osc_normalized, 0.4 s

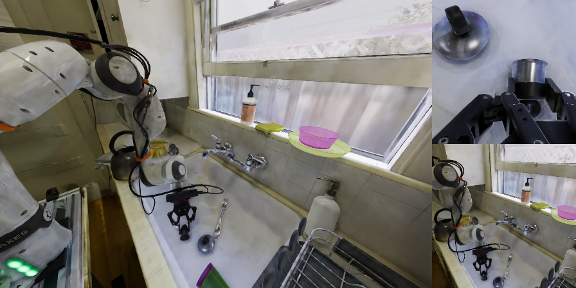R 380 -81 -152, -28 -60 -75, -92 40 1, 38. Camera 238 -462 500, 58 67 -46, 76 -65 1

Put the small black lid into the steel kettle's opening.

[0.016, 0.061, 0.229, 0.021, -0.026, -0.025, 1.00]
